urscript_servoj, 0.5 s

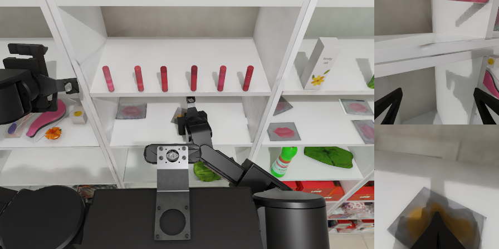R joints -32 15 54 -108 -12 -46 61, 490 -37 14, 86 18 -47, 21 -98 0, 0. L joints 87 -76 -38 132 61 -42 -81, 338 294 338, 93 -3 -36, -36 3 -93, 99. Camera -144 -15 715, 65 -2 -76, -2 -100 1
servoj([-0.5542, 0.2558, 0.9349, -1.8805, -0.2032, -0.7969, 1.0676]) # right
rq_move(255) # right
servoj([1.5132, -1.3213, -0.6718, 2.2957, 1.0670, -0.7308, -1.4079]) # left
rq_move(1) # left

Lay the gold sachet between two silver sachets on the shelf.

servoj([-0.3694, 0.3009, 1.0302, -2.0922, 0.0979, -0.8985, 1.1904]) # right
rq_move(2) # left
